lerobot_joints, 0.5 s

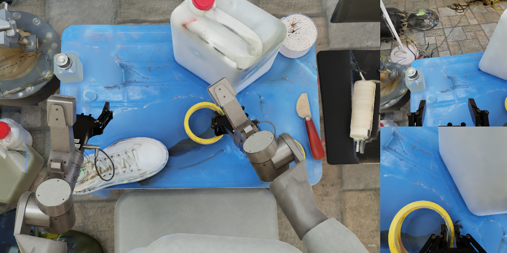R joints -6 11 -29 -83 2 36 2, 375 -62 48, 51 29 -81, 50 -87 0, 11. L joints 36 14 3 -121 -10 29 1, 365 224 215, 81 -14 -57, -15 -99 2, 70. Camera 124 19 1271, 18 -1 -98, -3 -100 0
{"right_j1.pos": -6.1, "right_j2.pos": 11.4, "right_j3.pos": -29.3, "right_j4.pos": -83.4, "right_j5.pos": 2.4, "right_j6.pos": 36.0, "right_j7.pos": 2.2, "right_grip.pos": 16, "left_j1.pos": 36.0, "left_j2.pos": 13.6, "left_j3.pos": 3.1, "left_j4.pos": -121.2, "left_j5.pos": -10.0, "left_j6.pos": 29.5, "left_j7.pos": 0.7, "left_grip.pos": 100}

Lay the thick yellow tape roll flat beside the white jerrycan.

{"right_j1.pos": 2.5, "right_j2.pos": 6.8, "right_j3.pos": -33.2, "right_j4.pos": -73.9, "right_j5.pos": 0.9, "right_j6.pos": 35.7, "right_j7.pos": 4.4, "right_grip.pos": 0, "left_j1.pos": 36.0, "left_j2.pos": 13.6, "left_j3.pos": 3.1, "left_j4.pos": -121.2, "left_j5.pos": -10.0, "left_j6.pos": 29.5, "left_j7.pos": 0.7, "left_grip.pos": 100}
